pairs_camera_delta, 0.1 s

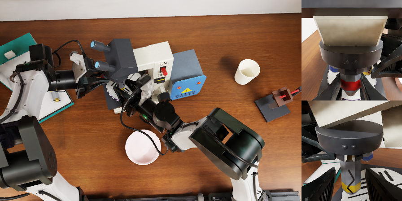R -92 -47 795, -74 -65 20, 63 -55 55, 44. L -144 -72 777, 89 -11 44, 29 89 -35, 25. Camera 888, 1 -37 -93

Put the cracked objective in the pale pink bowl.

R: position x=-1 y=+2 z=+2 rotation rx=-0.2 ry=+0.4 rz=-0.6 grip=+1 | L: position x=+0 y=+0 z=+0 rotation rx=-0.1 ry=+0.0 rz=+0.0 grip=-10
